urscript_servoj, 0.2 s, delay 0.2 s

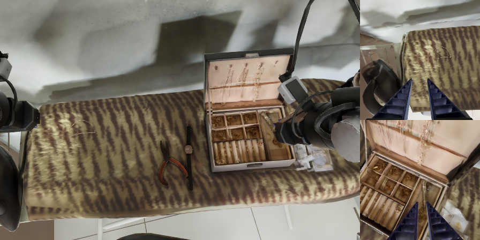R joints -38 -43 11 -102 -56 85 -99, 479 -196 89, 42 35 -84, 65 -76 1, 17. L joints -22 72 3 -121 69 100 43, 361 364 151, 30 6 -95, 21 -98 0, 31. Camera 139 -8 781, 41 6 -91, 15 -99 0
servoj([-0.6582, -0.7503, 0.1936, -1.7753, -0.9778, 1.4794, -1.7334]) # right
rq_move(213) # right
servoj([-0.3824, 1.2585, 0.0437, -2.1084, 1.2005, 1.7501, 0.7471]) # left
rq_move(179) # left

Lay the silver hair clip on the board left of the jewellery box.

servoj([-0.6830, -0.6968, 0.2426, -1.6545, -0.9323, 1.4055, -1.7830]) # right
rq_move(214) # right
servoj([-0.3823, 1.2593, 0.0430, -2.1083, 1.2010, 1.7490, 0.7466]) # left
rq_move(180) # left
